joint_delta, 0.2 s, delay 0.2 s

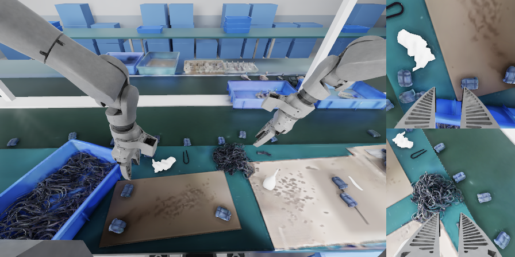R joints 52 -68 -140 -108 59 -39 36, 359 -262 112, 15 31 -94, 90 -44 0, 44. L joints -58 36 152 -129 -54 47 -27, 241 257 68, 3 16 -99, -98 19 0, 60. Base. Camera -108 23 596, 75 -1 -67, -1 -100 0

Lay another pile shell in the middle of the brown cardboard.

R500500500500500500500502 L539484473625564419408495 B500500500
